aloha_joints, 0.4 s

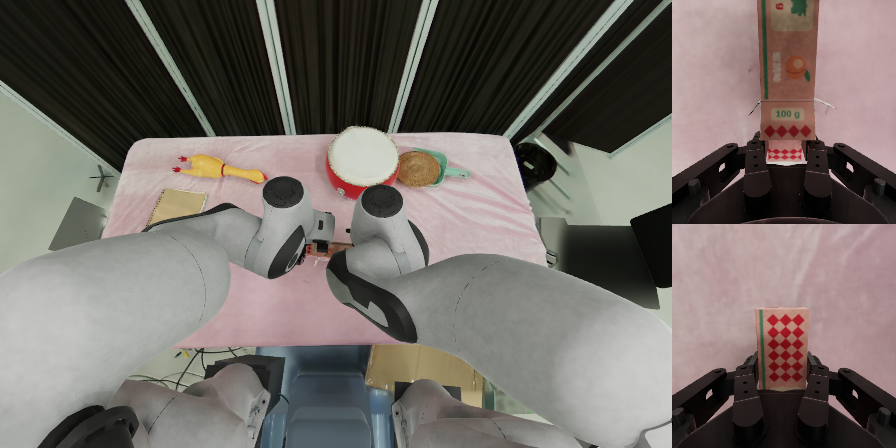R joints 4 -2 24 -153 1 151 72, 372 -58 102, 0 0 -100, -100 2 0, 44. L joints -11 -3 -10 -156 -1 153 26, 377 108 98, 0 0 -100, -100 2 0, 35. Camera 154 6 857, 37 2 -93, 8 -100 1
[-0.189, -0.053, -0.170, -2.718, -0.018, 2.664, 0.457, 0.41, 0.063, -0.027, 0.417, -2.668, 0.023, 2.644, 1.262, 0.52]

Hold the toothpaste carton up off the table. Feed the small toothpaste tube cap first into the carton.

[-0.189, -0.052, -0.169, -2.717, -0.018, 2.664, 0.457, 0.08, 0.063, -0.027, 0.417, -2.667, 0.023, 2.644, 1.262, 0.05]
